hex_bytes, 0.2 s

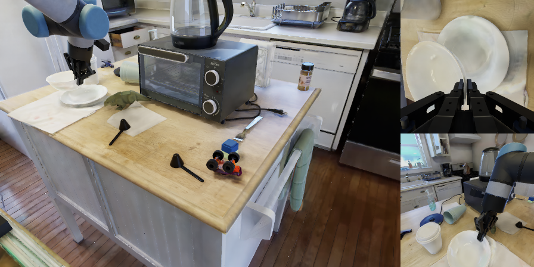R -440 322 855, -39 89 22, 78 45 -44, 5. Camera 419, -1 55 84, 100 2 0

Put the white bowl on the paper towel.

6236E48A680073466AFFF
